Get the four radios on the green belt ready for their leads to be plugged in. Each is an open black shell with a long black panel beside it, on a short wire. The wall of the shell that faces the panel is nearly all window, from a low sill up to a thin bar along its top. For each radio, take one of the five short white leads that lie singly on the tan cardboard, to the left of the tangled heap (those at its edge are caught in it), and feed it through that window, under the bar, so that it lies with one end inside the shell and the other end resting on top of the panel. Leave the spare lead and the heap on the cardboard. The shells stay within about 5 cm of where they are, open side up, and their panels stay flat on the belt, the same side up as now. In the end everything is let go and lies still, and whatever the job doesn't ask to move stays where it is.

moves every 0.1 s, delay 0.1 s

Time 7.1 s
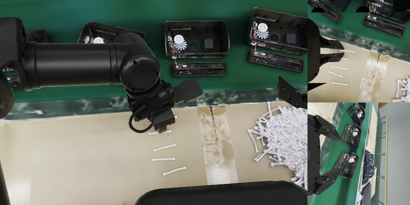C575 R589661315473558577595500532108e591647189 L500694285501600499537499407003e430595281

L499501502
L499501502
L499501501
L499497502
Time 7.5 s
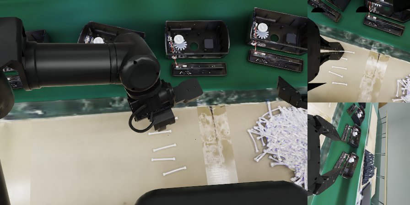C575 R589661315473558577595500532108e591647189 L500694285501600499537499407004e430594281

L499493501
L499480501
L499469502
L500478504
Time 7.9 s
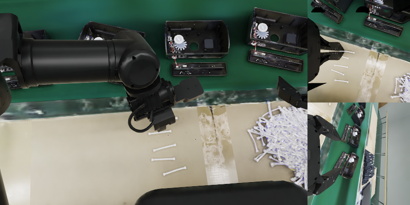C575 R589661315473558577595500532108e591647189 L500687284501600498537498407004e430592281

L500492504
hold
hold
R488504496496495499460 L489496502501497500497
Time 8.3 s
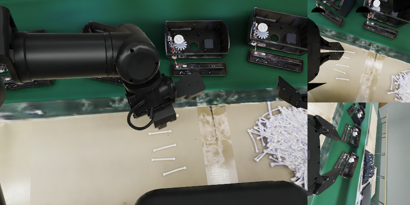C575 R589661315473558577595500532108e593647191 L500685285501600499537499407004e427589280

R476508493491490497460 L479492504501493500497
R470507494490487497460 L471490506500490500497
R470506495491488497460 L468488507500489500497
R478504496494491497460 L474490506501491500497
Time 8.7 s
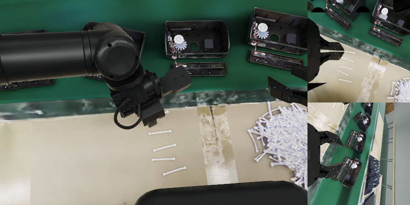C575 R579665312465569563589503545062e602645198 L490682287501600499549499413004e419587277

R477504496494490498460 L474491506501491500497
R474507493492489498473 L469491505500490500497
R479505496494491498487 L473493506500491501497
R478505495494490497495 L473494505500491500497
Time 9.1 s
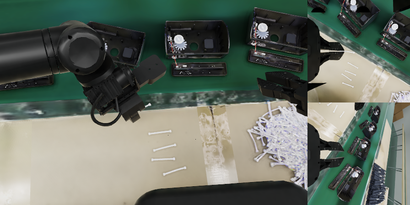C575 R570667310460575552582505556023e610642207 L479678289500600500560499420004e408584271

R475508493492489496500e541472531 L468495506500489500497
R482506495493492496500e545464537 L472496506500491500497
R480505493492490494500e542462545 L474497505500491500497
R475505490492487493500e536462552 L468497505500489500497
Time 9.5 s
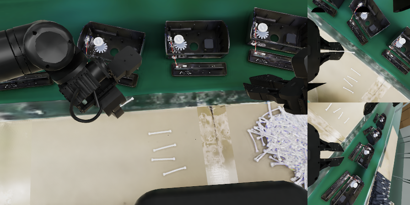C575 R562671307457581541575507566021e620635218 L467677291501600499570499429004e400583264

R478504491493488494500e524470546 L473498505501491500497
R480506492494488493500e514476542 L473499505501491500497
R477508492495488493500 L468499506500489500497
R481506493497490495500 L472500506500491501497
